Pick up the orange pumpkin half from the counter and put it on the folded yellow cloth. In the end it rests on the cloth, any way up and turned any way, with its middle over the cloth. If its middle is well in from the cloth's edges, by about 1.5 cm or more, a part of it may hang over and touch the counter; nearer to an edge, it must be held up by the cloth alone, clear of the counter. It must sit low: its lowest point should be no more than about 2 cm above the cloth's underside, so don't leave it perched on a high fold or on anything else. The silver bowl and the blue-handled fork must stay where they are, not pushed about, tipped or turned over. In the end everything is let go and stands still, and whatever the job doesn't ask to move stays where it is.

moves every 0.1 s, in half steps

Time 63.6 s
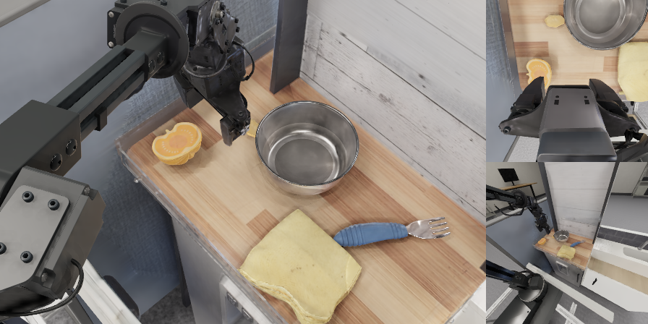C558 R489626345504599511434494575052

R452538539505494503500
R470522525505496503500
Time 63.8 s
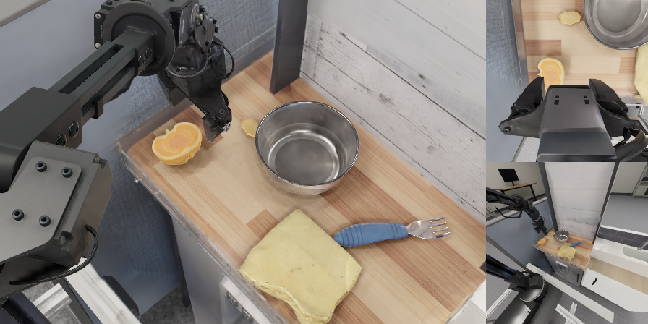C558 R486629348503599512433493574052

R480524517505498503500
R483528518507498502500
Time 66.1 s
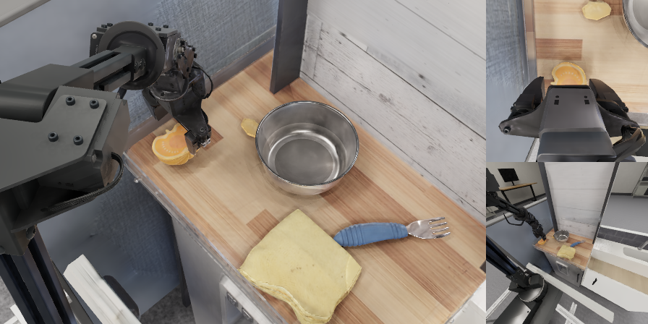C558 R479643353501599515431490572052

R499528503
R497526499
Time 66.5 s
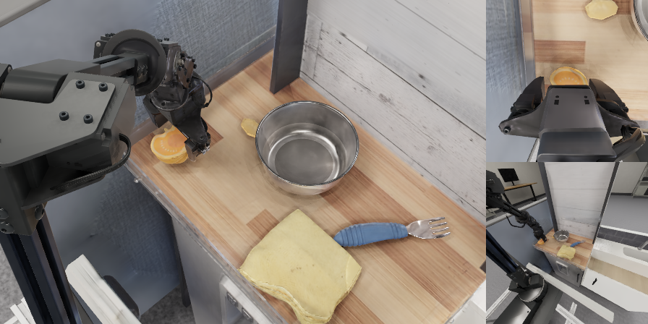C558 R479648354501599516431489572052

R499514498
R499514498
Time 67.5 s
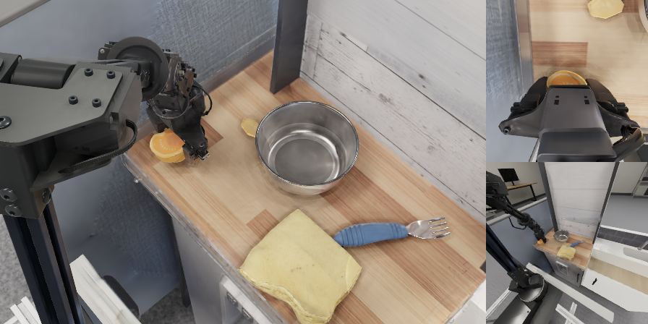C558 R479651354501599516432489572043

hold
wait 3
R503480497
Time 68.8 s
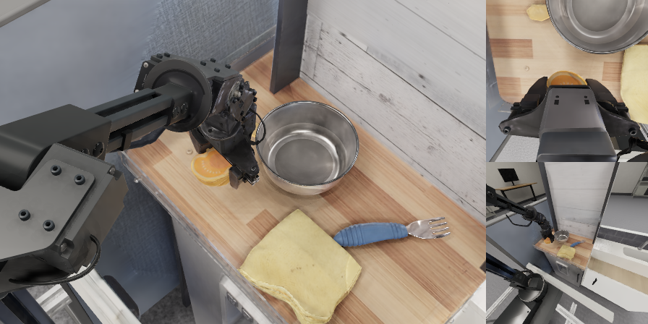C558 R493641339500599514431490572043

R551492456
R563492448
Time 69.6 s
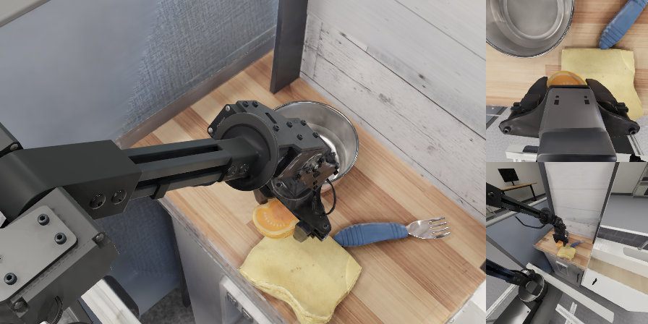C558 R509641324500599515431489572043

R533512472
R534514470
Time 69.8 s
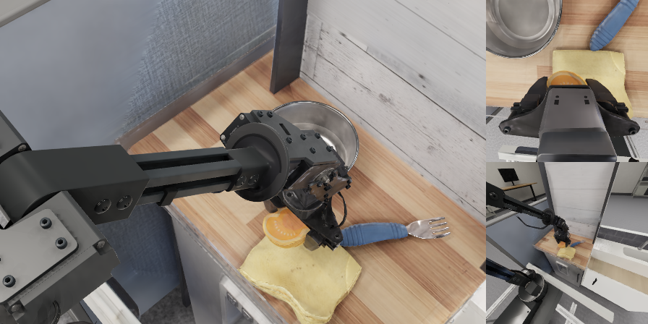C558 R512642322500599516431489571043

R527512474
R521510480
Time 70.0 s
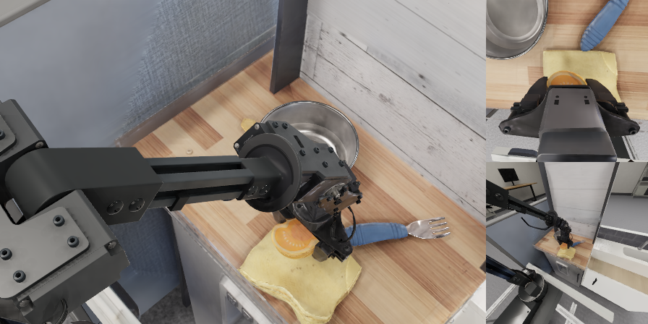C558 R514643320500599515431489572043

R515510487
R512512492
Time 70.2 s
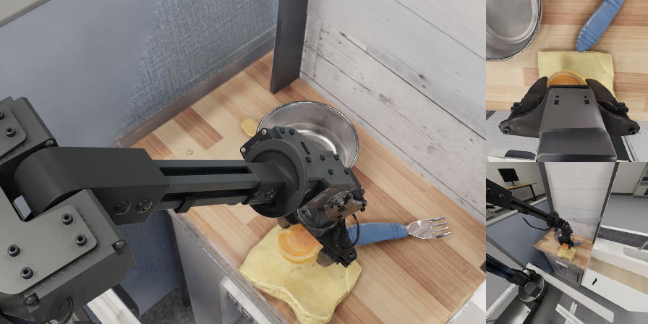C558 R515644319500599515431489572043

R510514492
R510514492
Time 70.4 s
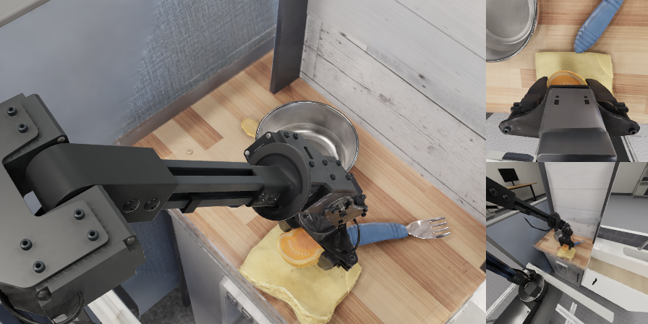C558 R515645319500599516431489572043

R508514493
R510514492
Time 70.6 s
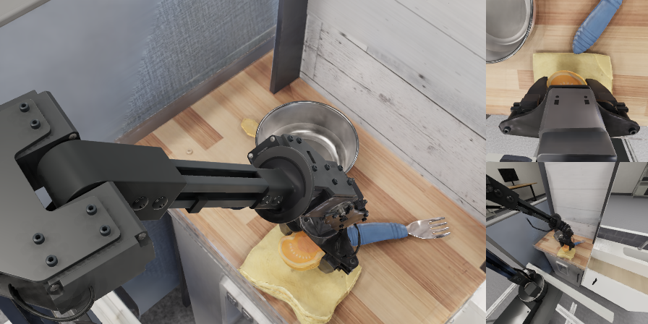C558 R516647318500599516431489572043

R508508493
R507502496
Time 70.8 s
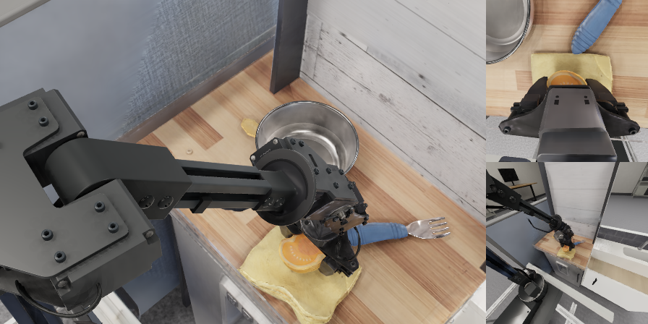C558 R516648318500599516431489572043

R504500494
R505500496
R507500496
R507500496
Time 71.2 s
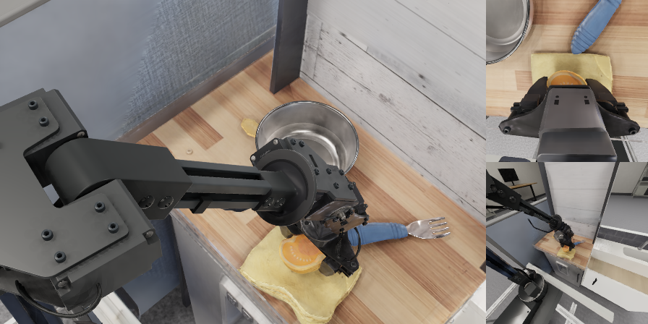C558 R516648318500599516432489572043

R505500496
R504500499
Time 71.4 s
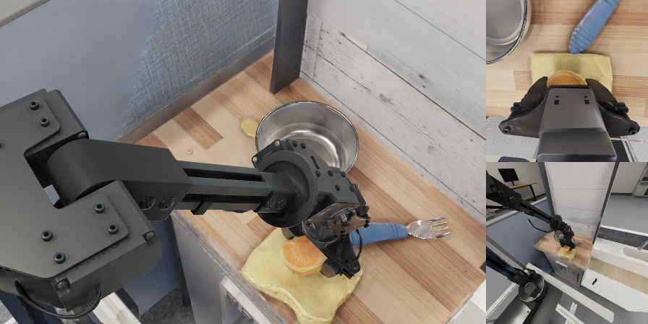C558 R516648318500599516432489572043

hold
hold
R502500499500500500514
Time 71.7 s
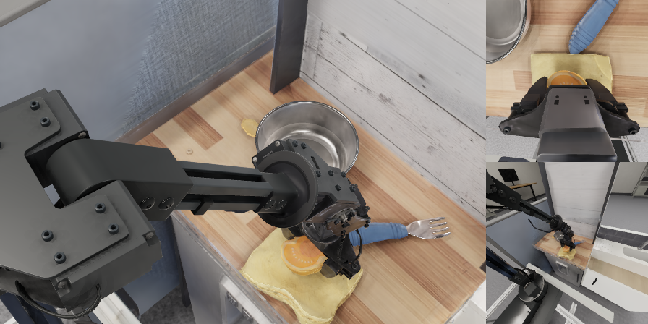C558 R516648318500599515432489572043

R502500499500500500509
R500500500500500500507
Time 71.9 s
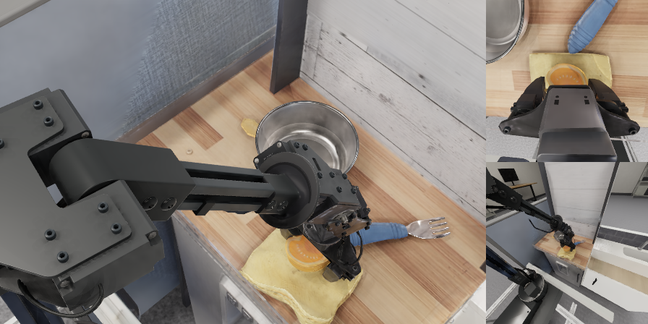C558 R516648317500599515432489572050

hold
hold
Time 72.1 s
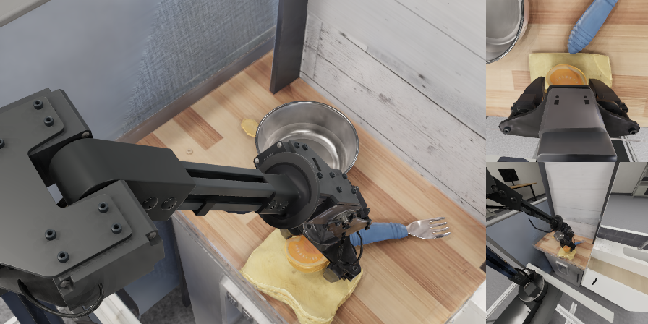C558 R516648317500599515432489572050

hold
R500482500
R501466497
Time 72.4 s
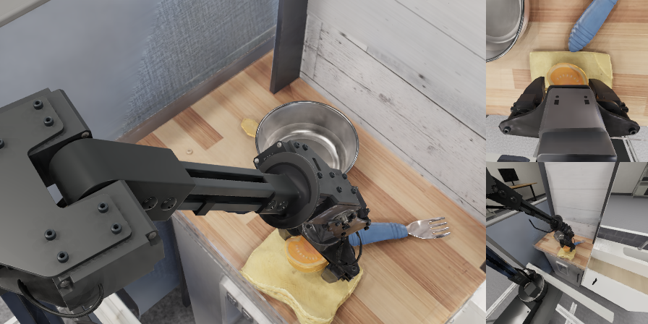C558 R515648317498599515432488572050

R498446494
R502422493
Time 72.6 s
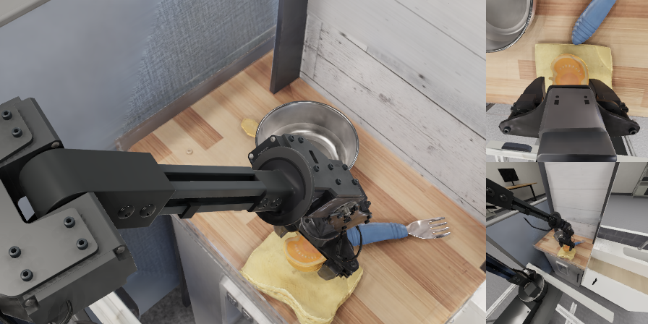C558 R514642316496599514431487571050

R506418494
R506424494
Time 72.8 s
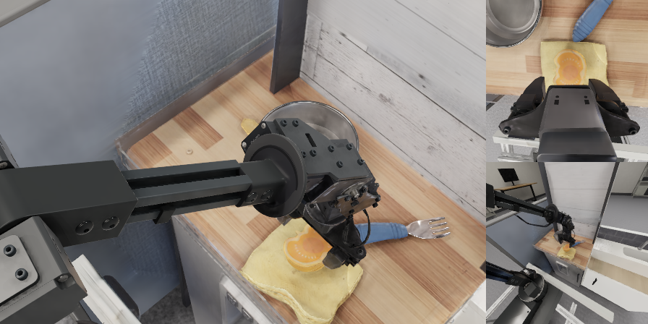C558 R515636316496599514430487571050

R505456496
R504482501
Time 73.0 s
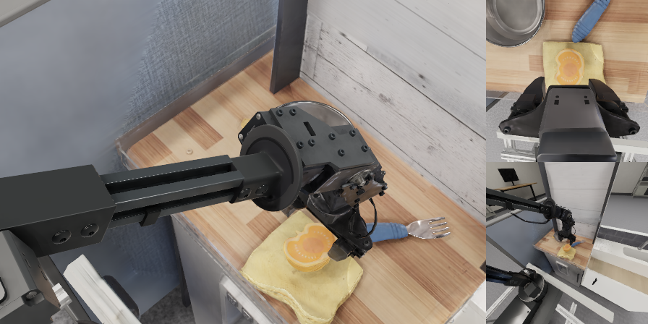C558 R515631316498599515430488571050

R501496497
R501496497
R501496497
R501496497
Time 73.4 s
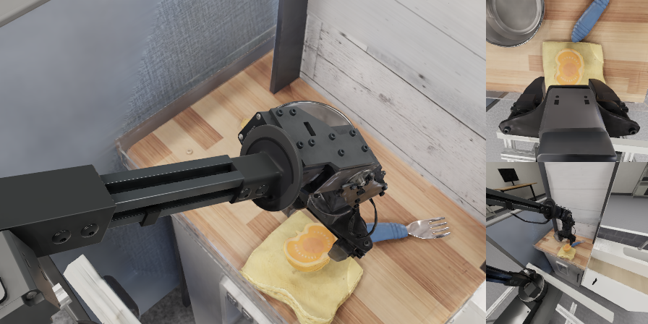C558 R515631316498599515431488571050

R502496499
hold
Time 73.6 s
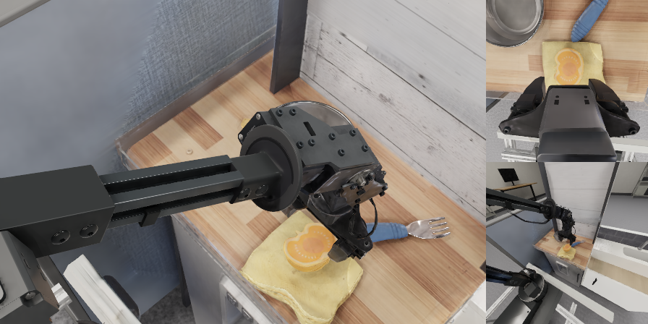C558 R516631315498599515431488571050

hold
hold
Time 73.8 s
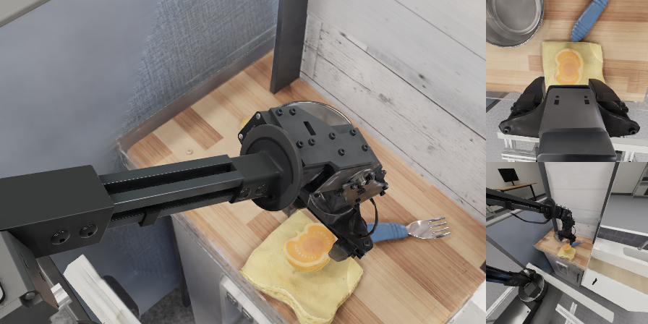C558 R516631315498599515431488571050

hold
hold
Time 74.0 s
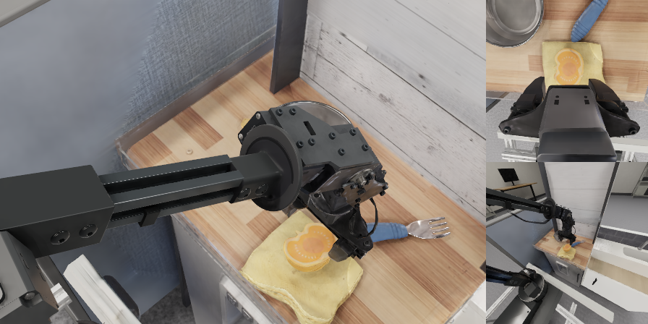C558 R516631315498599515431488571050

hold
hold
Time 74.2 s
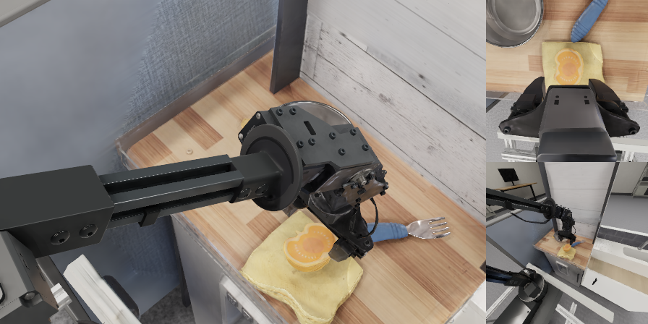C558 R516631315498599515431488571050

hold
hold
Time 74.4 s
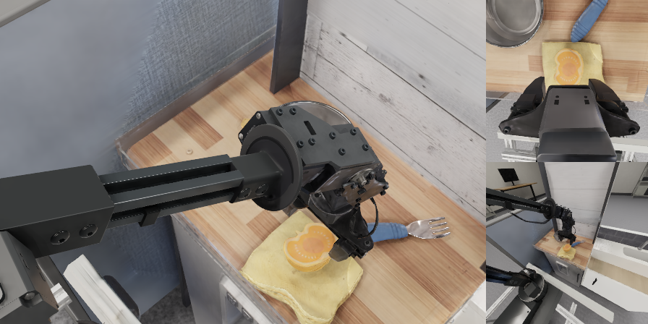C558 R516631315498599515431488571050

hold
hold
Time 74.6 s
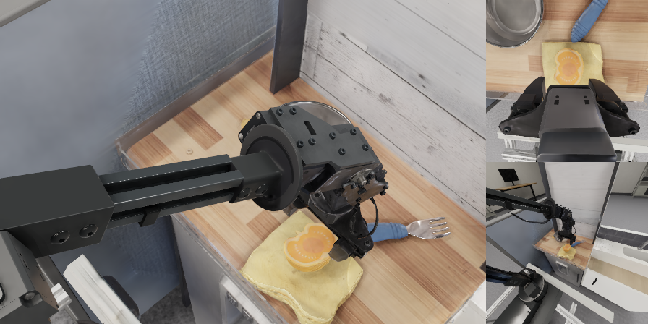C558 R516631315498599515431488571050

hold
hold
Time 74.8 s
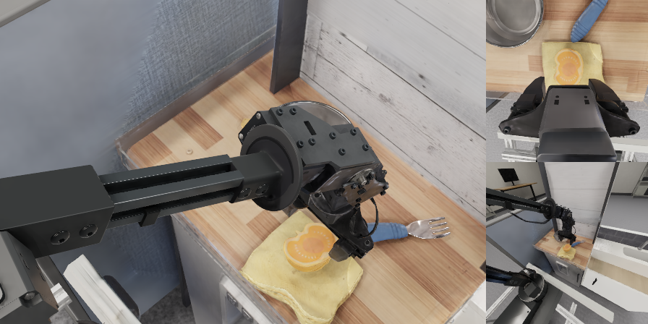C558 R516631315498599515431488571050

done
